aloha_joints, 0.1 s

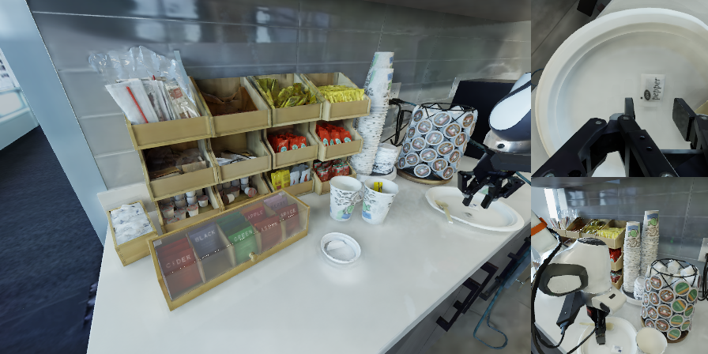R joints -22 5 -23 -149 7 154 12, 309 -315 46, 0 0 -100, 89 46 0, 42. Camera 378 476 418, 63 -62 -47, -71 -71 -2
[-0.386, 0.092, -0.394, -2.592, 0.117, 2.684, 0.205, 0.47]

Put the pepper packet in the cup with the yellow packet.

[-0.384, 0.112, -0.385, -2.596, 0.137, 2.705, 0.196, 0.47]
